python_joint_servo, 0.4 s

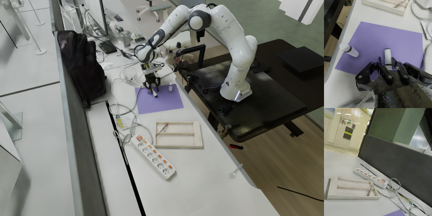R joints -49 48 9 -99 21 116 32, 458 -279 23, -5 60 -80, 100 4 -4, 44. Camera 826 691 1018, -26 -60 -75, -92 40 0
arm.servo_j([-0.857, 0.833, 0.155, -1.720, 0.372, 2.031, 0.555])
arm.gripper.move(0.044)

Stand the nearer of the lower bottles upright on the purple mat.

arm.servo_j([-0.939, 1.027, 0.199, -1.456, 0.413, 1.761, 0.513])
